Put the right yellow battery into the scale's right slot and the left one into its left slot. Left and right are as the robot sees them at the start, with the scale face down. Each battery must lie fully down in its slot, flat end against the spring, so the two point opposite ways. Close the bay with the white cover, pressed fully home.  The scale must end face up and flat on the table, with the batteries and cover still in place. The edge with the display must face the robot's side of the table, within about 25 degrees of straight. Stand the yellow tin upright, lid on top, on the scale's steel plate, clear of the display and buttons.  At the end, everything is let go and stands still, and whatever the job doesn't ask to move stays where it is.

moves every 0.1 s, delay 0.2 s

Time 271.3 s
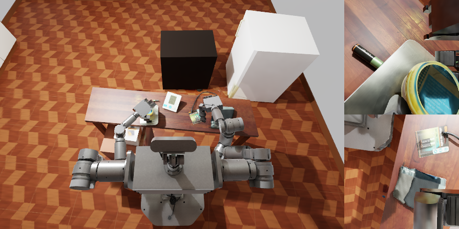C562 R557756388501597475455478414123e578764335 L452800413488599509524494597054e417779299

hold
hold
hold
hold
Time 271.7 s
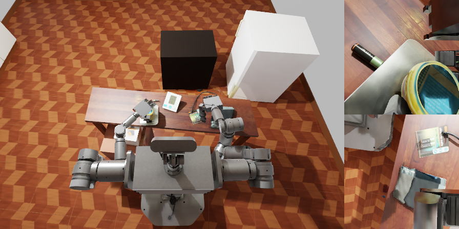C562 R557756388501597475455478414123e578764335 L452800413489599510524493597054e417779299

hold
L500499500500500500515
L500498500500500500515
L500497500500500500518
L500496500500500500515
L500492500500500500522
L500489500500500500517
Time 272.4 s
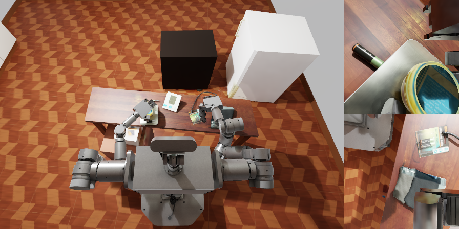C562 R557756388501597475455478414123e578764335 L452800413488599509524494597072e417779299

L500479501500500500507
L500470501
L494461497
L490456493
